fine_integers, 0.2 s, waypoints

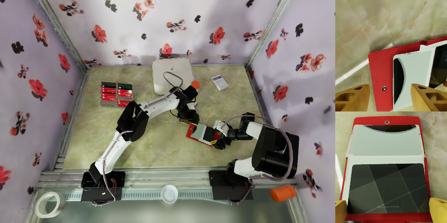R 215 -259 24, 26 65 -72, 93 -38 -1, 84. L 284 -141 36, -21 -45 -87, -35 -79 50, 41. Camera -113 -2 851, 50 -1 -86, -1 -100 0
21463,-25862,2414,-21397,-14337,-8585,8418,28408,-14083,3576,25733,-5477,-1552,4126

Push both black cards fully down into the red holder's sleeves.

21541,-25666,2606,-21490,-14255,-8645,7768,28391,-14032,3483,25801,-5438,-1589,3995
